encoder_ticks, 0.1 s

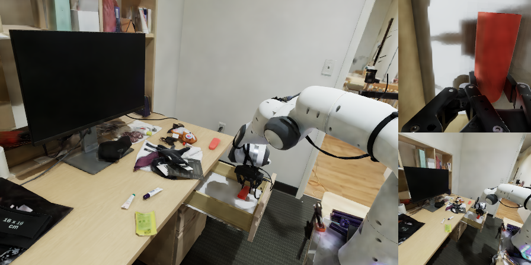R joints -20 88 -28 -69 54 147 15, 463 -468 -193, 0 -4 -100, 100 10 0, 37. Camera 183 597 597, 45 -79 -42, -83 -54 12
1816,3055,1725,1258,2660,3722,2224,37

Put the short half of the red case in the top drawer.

1797,3062,1735,1287,2628,3721,2240,0
